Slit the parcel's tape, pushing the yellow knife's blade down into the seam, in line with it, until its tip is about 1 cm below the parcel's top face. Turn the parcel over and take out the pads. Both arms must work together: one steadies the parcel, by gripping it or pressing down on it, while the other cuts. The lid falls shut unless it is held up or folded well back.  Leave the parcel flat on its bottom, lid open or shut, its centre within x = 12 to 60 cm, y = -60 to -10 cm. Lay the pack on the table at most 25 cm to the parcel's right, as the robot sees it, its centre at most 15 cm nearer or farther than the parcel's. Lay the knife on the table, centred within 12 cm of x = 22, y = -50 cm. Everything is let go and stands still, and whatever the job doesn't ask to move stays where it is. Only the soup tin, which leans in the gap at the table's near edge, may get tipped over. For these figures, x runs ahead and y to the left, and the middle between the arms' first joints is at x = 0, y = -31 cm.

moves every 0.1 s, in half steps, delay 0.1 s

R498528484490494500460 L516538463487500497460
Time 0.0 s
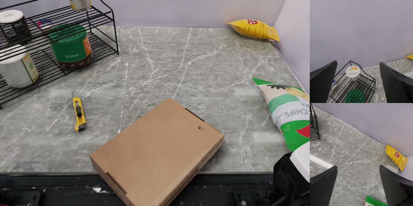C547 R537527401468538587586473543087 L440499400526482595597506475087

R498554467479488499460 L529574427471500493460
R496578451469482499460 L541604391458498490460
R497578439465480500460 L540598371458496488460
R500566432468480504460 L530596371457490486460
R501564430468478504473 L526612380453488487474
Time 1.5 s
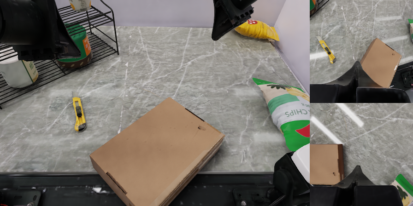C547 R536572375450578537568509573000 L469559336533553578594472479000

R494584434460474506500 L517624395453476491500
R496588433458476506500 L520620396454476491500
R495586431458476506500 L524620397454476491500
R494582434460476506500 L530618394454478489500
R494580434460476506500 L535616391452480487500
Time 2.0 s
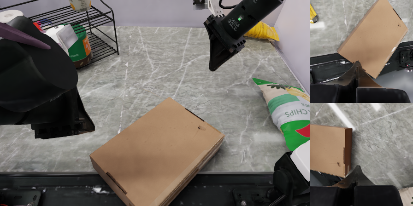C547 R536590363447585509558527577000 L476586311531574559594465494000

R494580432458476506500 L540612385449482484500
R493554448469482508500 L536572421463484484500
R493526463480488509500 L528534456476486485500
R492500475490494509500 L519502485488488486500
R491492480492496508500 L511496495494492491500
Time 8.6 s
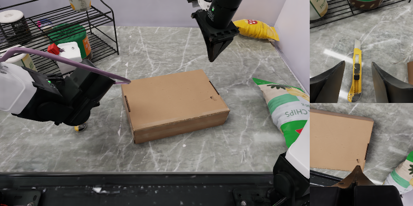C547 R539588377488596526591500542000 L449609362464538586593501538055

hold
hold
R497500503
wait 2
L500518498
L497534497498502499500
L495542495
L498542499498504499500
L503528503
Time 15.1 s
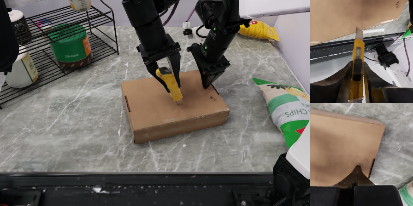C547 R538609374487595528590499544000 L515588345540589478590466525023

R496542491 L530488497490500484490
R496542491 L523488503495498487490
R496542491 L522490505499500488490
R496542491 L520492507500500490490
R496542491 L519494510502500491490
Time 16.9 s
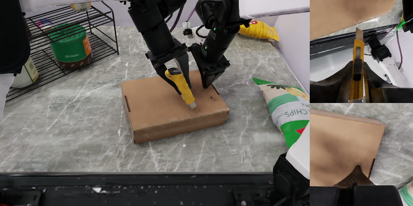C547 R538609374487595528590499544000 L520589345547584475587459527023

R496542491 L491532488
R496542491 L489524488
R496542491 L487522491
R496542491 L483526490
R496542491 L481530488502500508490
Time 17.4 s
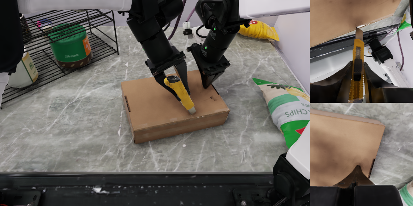C547 R538609374487595528590499544000 L520591344551582474586456527023

R496542491 L476536487502500510490
R496542491 L476536487500500510490
R496542491 L472536486499500513490
R496542491 L469538483498500515490
R496542491 L466540479498500517490
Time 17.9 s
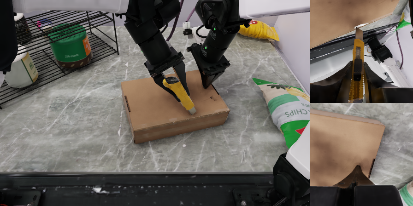C547 R538609374487595528590499544000 L519592344553581474584453528023

R496542491 L466538479498500517490
R496542491 L468538479498500519490
R496542491 L468538479497500519490
R496542491 L468538479497500519490
R496542491 L469538481497500519490
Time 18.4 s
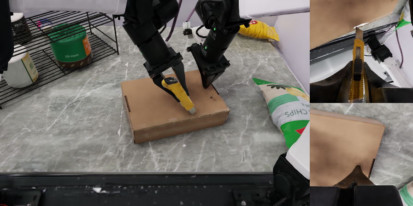C547 R538609374487595528590499544000 L519592344554580475583452528023

R496542491 L469538481497500519490
R496542491 L469538481497500519490
R496542491 L469538481497500521490
R496542491 L471536482497500519490
R496542491 L471536482497500519490
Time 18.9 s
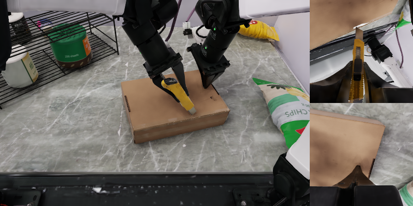C547 R538609374487595528590499544000 L519592344555580475583452527023

R496542491 L471536482497500519490
R496542491 L461536475497500519490
R496542491 L453538468497500519490
R496542491 L444538464497500521490
R496542491 L436540464493500522490
R496542491 L432540467496500524490
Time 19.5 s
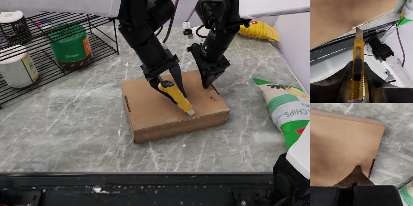C547 R538609374487595528590499544000 L517592342556580476583450527023

R496542491 L431538470496500524490
R495542489 L434528475498500519490
R497542488 L435520477500502516490
R495542489 L441508479502502510490
R495542489 L451486483506504501490
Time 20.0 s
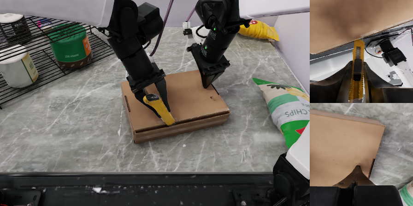C547 R538609374487595528590499544000 L507600338546584472587462531023

R495542489 L454476482508504498490
R495542489 L459476483507504496490
R495542489 L458482481506504499490
R495542489 L456488482506504499490
R495542489 L456488482506504499490
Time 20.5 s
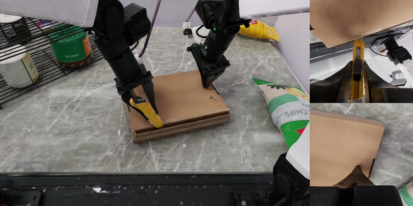C547 R538609374487595528590499544000 L501599335546585473587462530023

R495542489 L456486482506504499490
R495542489 L458486481505504497490
R495542489 L458486479505504497490
R497542488 L462488478503504497490
R497542488 L468488477503504497490
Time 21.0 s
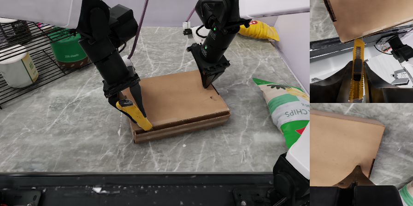C547 R538609374487595528590499544000 L494598333546585474587462530023

R495542489 L478482477503504497490
R495542489 L484476475503504497490
R495542489 L489466480
R495542489 L490458484
R495542489 L491446490
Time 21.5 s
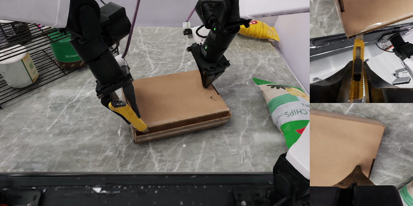C547 R538609374487595528590499544000 L491596331547585474587461530023

R495542489 L495432497
R495542489 L498436500503504497490
R495542489 L495454497503504497490
R495542489 L492474492
R495542489 L492482492
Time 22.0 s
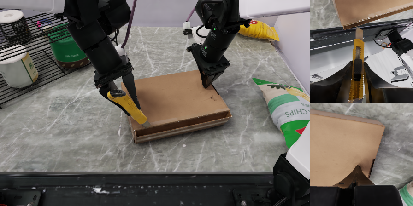C547 R538609374487595528590499544000 L491590331546585474587462530023

R495542489 L495482495503504497490
R495542489 L495480497505504497490
R495542489 L498482499505504495490
R495542489 L498482500505502495490
R495542489 L500488502
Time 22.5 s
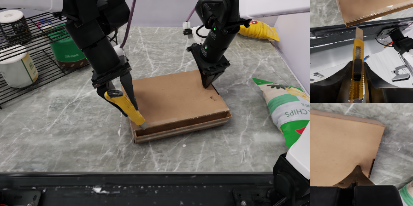C547 R538609374487595528590499544000 L491588330546585474588461528023

R495542489 L500494502
R495542489
R495542489
R495542489
R495508489 L520480499514510499490
R497474488 L537460501528518495490
R508452498490500509500 L570460501552534493490
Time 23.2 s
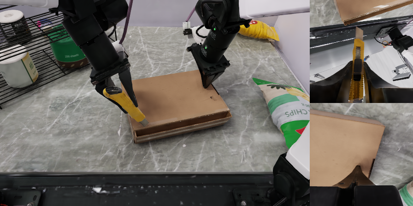C547 R538609374487595528590499544000 L492585332548585477587458525023

R518434506483502516500 L590478498570546493490
R537444518475502531500 L603504501585552494490
R559470521463504542500 L613518518595552491490
R566498517451500553500 L625528533604548487490
R564506517445498563500 L638534542609546482490
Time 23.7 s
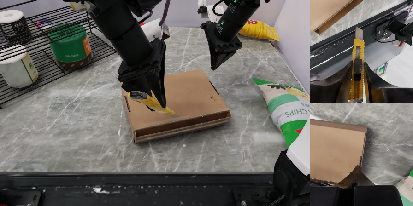C547 R545599383475594524591515538000 L507580327549587495585451480023

R531502499459494551500 L649544546612542477490
R499492478472490536500 L652556547611538475490
R474484459483488523500 L659578545615532472490
R464478462489488515500 L672586544618528467490
R473482474492492510500 L663590542608520463490
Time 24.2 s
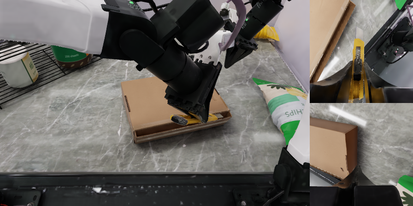C547 R554601388455589508586540532000 L533593328564571528562473426023

R480486478494494508500 L650584540599514459490
R486486483496496507500 L608576537573506462490
R491490490 L574570533554500466490
R497492495 L543562524534494471490
R500494498 L531562517522494474490
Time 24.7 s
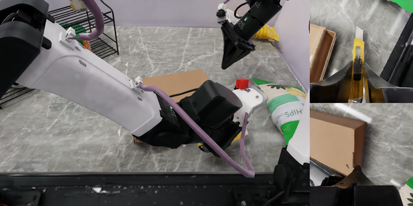C547 R552600385451587503583545533000 L550616332575550543551498414023

R500494500 L520550507516494480490
R500494502 L513540501510494483490
R502496501 L508518500509494485490
R500496502 L501512498508494490490
R502496501 L499512496506494492524
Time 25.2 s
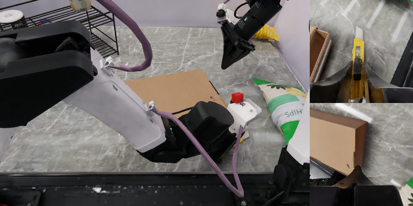C547 R552600385451587503583545533000 L553622333578544545551499414023

L497514497505494495524
L497516495505494495522
L495518495505494495500
L497518495503496497500
L499510496
